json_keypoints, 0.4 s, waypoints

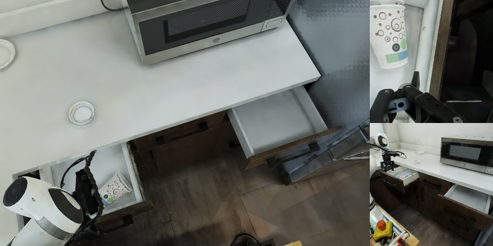R 355 351 5, -17 -24 -96, -95 -22 22, 89. Camera 213 95 982, 37 -10 -92, -26 -96 0
{"arm": {"points": [375.7, 379.6, 119.9, 406.8, 362.4, -6.9, 303.7, 338.7, 17.5]}}

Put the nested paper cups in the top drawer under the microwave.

{"arm": {"points": [456.2, 421.1, 86.9, 481.7, 377.1, -34.6, 384.4, 348.4, 3.8]}}
